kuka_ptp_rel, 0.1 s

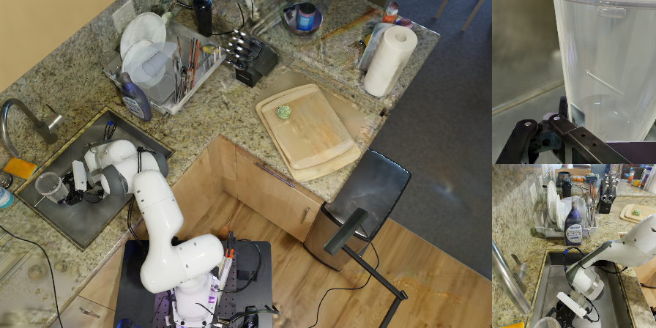R joints 26 69 21 -86 90 129 24, 389 624 -118, -28 92 -27, 96 29 0, 80. Camera -275 -184 1482, 45 0 -89, 0 -100 1

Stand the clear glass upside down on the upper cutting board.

PTP_REL {A1 -1.19, A2 -3.24, A3 0.14, A4 -3.43, A5 0.62, A6 -0.37, A7 -0.19}
GRIP(39.3)
